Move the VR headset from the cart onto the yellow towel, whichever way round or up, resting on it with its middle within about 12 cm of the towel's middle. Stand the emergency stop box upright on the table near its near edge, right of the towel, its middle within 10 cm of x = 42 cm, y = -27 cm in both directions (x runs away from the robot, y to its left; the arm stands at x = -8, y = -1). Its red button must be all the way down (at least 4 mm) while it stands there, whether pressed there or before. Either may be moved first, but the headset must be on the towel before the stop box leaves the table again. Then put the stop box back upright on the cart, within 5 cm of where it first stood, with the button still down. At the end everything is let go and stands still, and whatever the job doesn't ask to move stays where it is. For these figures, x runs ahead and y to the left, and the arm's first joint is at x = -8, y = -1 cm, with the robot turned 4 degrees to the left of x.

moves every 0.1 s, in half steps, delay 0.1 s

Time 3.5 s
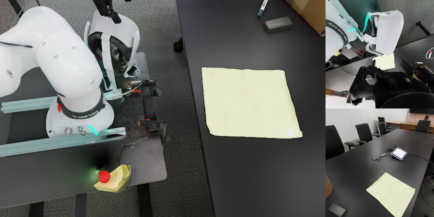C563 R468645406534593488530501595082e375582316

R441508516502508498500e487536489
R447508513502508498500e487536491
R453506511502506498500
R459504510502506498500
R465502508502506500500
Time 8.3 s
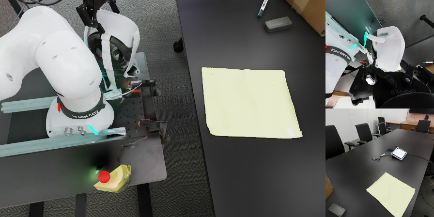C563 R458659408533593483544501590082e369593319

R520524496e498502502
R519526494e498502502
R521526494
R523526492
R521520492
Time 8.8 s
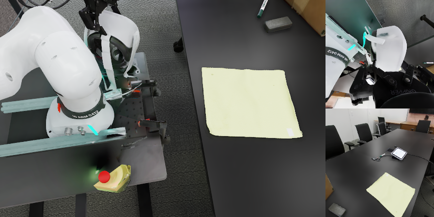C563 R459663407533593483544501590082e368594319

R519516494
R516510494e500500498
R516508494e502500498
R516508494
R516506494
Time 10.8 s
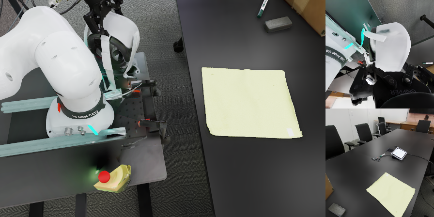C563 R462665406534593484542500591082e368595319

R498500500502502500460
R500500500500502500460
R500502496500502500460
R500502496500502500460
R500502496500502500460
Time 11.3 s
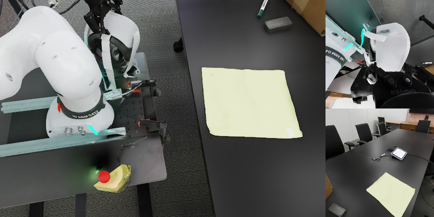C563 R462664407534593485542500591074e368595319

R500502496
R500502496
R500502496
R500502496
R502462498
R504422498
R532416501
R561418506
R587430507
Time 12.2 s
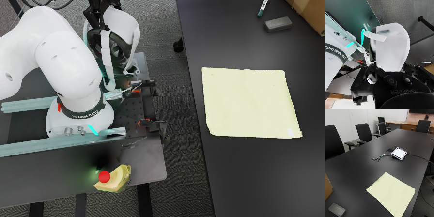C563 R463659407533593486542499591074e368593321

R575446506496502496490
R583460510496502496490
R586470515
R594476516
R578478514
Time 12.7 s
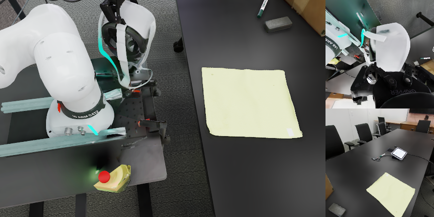C563 R477654408534593486543498590074e366589335

R582482512494498501490
R588484511494498501490
R600484510494498499490
R583484510494498499490
R587488505494498499490
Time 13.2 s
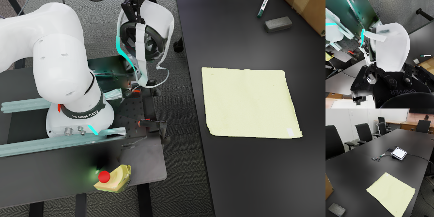C563 R493655409533593486544498590074e371578353

R591490503494498499490
R600492500494496499490
R584490499494496499490
R588492497e559458584
R592492497e567458584
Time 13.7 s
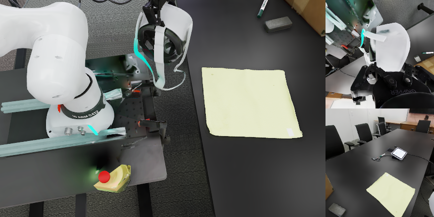C563 R507657407533593485544499590074e379569368

R602492494
R588490497
R590492495
R594494492
R603496489
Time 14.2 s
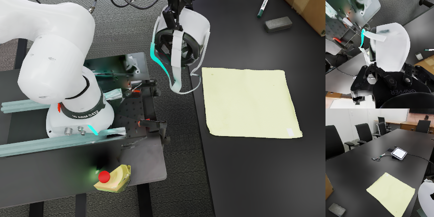C563 R520659405533593485544499590074e390563379

R590494491
R593494488
R597496488
R605496485
R589494489
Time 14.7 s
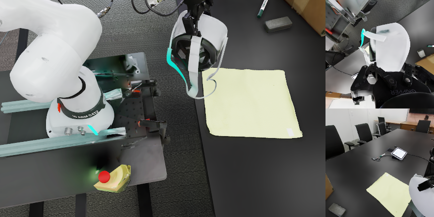C563 R534661402533593484544499590074e405557387

R593494486
R599496486
R609498481
R593496484
R595494482
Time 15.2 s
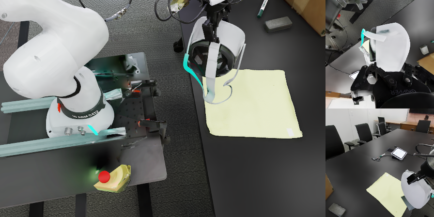C563 R548664398533593484545499589074e422553392

R599494482
R608498479
R592494480
R596494478
R600496478
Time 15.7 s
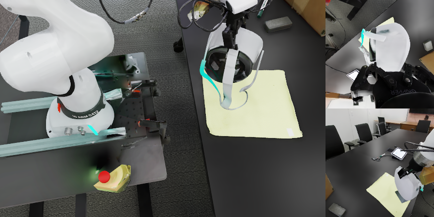C563 R562667394533593484545499589074e439551394

R608498477498494498490
R592496478496496498490
R594502476496494498490
R594510476496494498490e585520501
R602520473496494498490
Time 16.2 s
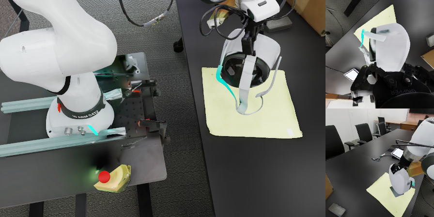C563 R576670390533593485545498589074e453553394

R582512476496494498490
R568530477494496499490
R556546482494496499490
R549560487492496499490
R543550486492496499490
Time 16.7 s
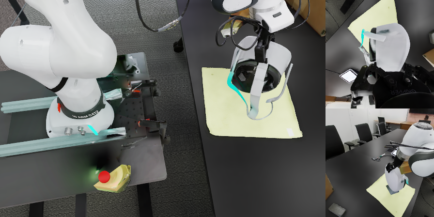C563 R586677388533594487544497590074e466556394

R537546484492496499490
R533540487492496497490
R529536489494496497490
R527532489494496497490
R527528487494496499490
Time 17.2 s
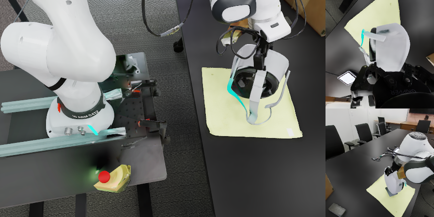C563 R588685388533593486544498590074e471560396

R527522487494496499490
R527520487496496498490
R527518487496496498490
R527520487496496498490
R525516487496496498490
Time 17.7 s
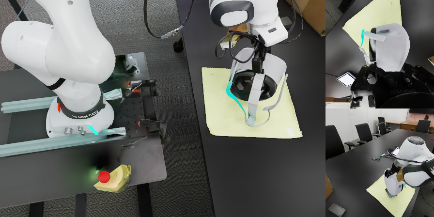C563 R588689388533593486544498590074e473562398

R525510487494496497490
R525504487494496497490
R525502489496496498490
R523500490
R523500490
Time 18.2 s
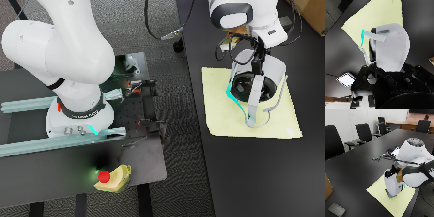C563 R588691388533593485544499590074e474563398

R519502490
R513504493
R506504497
hold
hold
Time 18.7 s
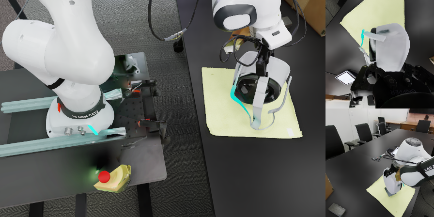C563 R592691386534593484543500590074e476565399

R496498502
R496498500
R496498500
R496498500
R496498500
R496498500
R496498500
R498496500
R498496500
R498496500
R498496500
R498496500
R498496500
R498496500
hold
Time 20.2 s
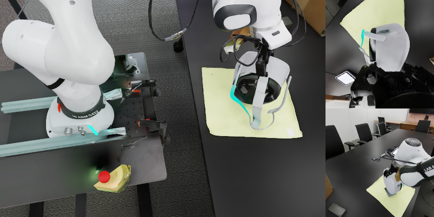C563 R591691386534593484543500590074e476565399

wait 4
R498510498
R498518498
R498524498
R498530498
R502532498
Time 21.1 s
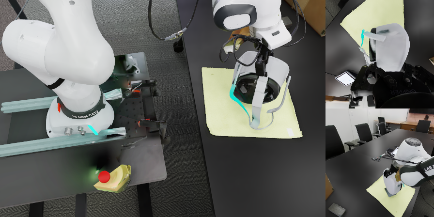C563 R591691387533593485543500590074e476565399

R506530495
R508526495
R512522495495500494490
R512520495495500494514
R514518495495500494508
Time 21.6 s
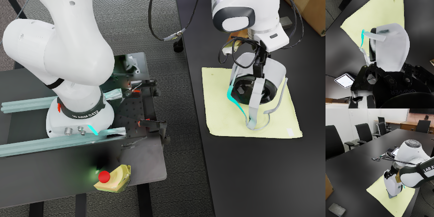C563 R589694387531594486543500590074e477565398

R514516495497500494508
R514516495497500494500
R512516495497500494500
R508518497
R504518498
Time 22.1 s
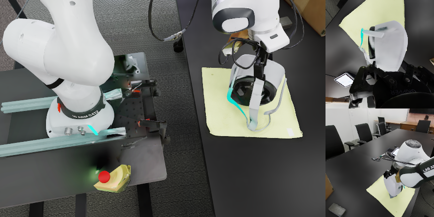C563 R591694386533593485543499590082e477566398

R502516500
R502510500
R504504502
hold
R491464507
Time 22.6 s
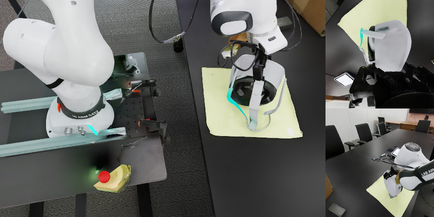C563 R591696386534593484543500590082e477567400

R475430513
R457396514
R436378519505504506500
R411404491513514509500
R393440459519524512500
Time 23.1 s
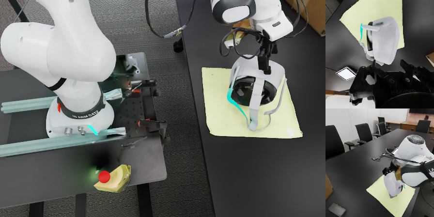C563 R592682389538591483542499591082e470563400

R388474431522530514500e446420425
R387494417524532516500
R387502421526534515500
R390506431527534513500
R391508435529534513500
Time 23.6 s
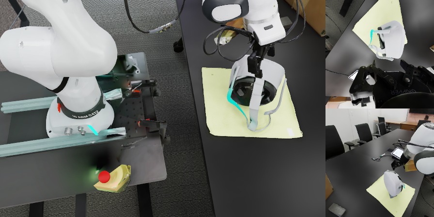C563 R581674376535593485557492582082e461553392

R391512439531534513500
R393516441531534513500
R394520443531534511500
R392524443531534511500
R394526445531532513500
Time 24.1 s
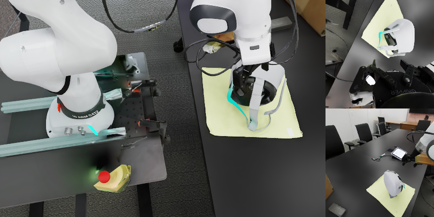C563 R569670361532595491572482567082e455545381

R394530445529530513500
R394532443529530513500
R394532445528528515500
R392532443528528515500
R391528441526528515500
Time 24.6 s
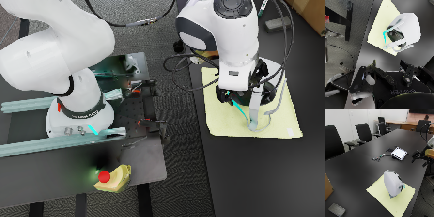C563 R558669347531595500584472547082e448541374

R392526443524526516500
R390524445524528514500
R386522447524528514500
R386522451526528513500
R385524454526528513500
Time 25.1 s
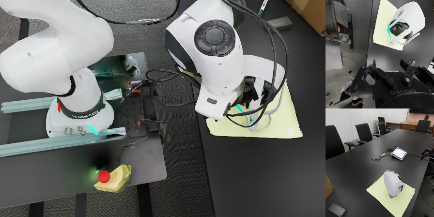C563 R547669333530595507592469526082e443541375

R383524456527528513500
R385526459527528513500
R383526460527530513500
R383528462529530511500
R384528468529528511500
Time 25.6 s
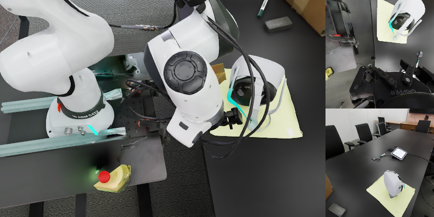C563 R534668320530594513595469504082e440542377

R382530470529528511500
R379530474531530513500
R381532480531528513500
R376534483531528513500
R374534489533528513500
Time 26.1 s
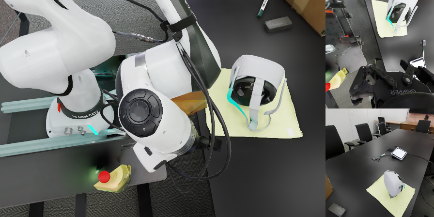C563 R520667308534592518593469481082e441543378

R377536495533526513500
R375536501533526513500
R376536505535526512500
R378536510535526512500e508488465
R379538516537528510500
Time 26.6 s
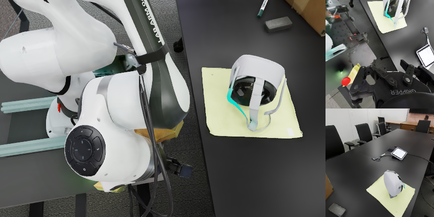C563 R503668298537590522588474460082e444542376

R382540522539528510500
R382544526541530510500
R411542537537520510500
R416540539537520508500
R415538537539522508500
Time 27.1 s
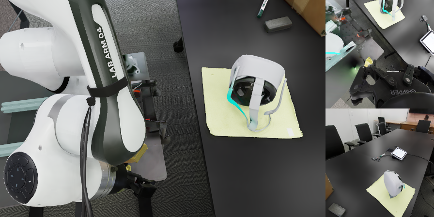C563 R485670291540589524580479443082e446540372

R409536531541524508500
R427532536539520506500
R437532537539518504500
R448530540537514504500
R452530541535512504500
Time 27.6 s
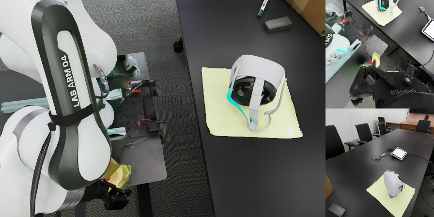C563 R472672288542587525571485431082e447539365

R458528542534512503500
R464526546532510503500
R469526549532508503500
R473524551530506503500
R477524551530504503500
